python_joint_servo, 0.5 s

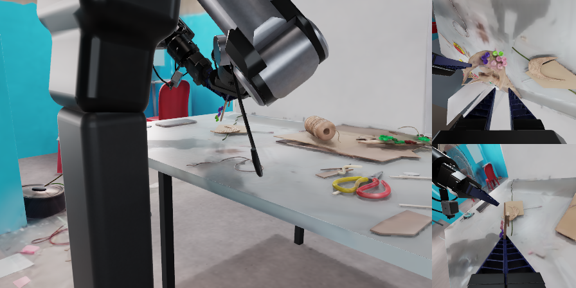R joints -21 -43 42 -130 -30 41 -60, 350 34 142, 52 74 -42, 68 -66 -31, 3. L joints -30 64 -24 -106 96 56 -95, 412 135 151, 23 -66 -71, 45 72 -52, 31. Camera -375 -754 248, 64 74 -22, 76 -65 0
right.servo_j([-0.366, -0.754, 0.727, -2.273, -0.531, 0.712, -1.046])
right.gripper.move(0.003)
left.servo_j([-0.527, 1.123, -0.418, -1.850, 1.675, 0.969, -1.652])
left.gripper.move(0.031)

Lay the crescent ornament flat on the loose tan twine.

right.gripper.move(0.000)
left.servo_j([-0.557, 1.073, -0.464, -1.827, 1.621, 0.952, -1.665])
left.gripper.move(0.032)
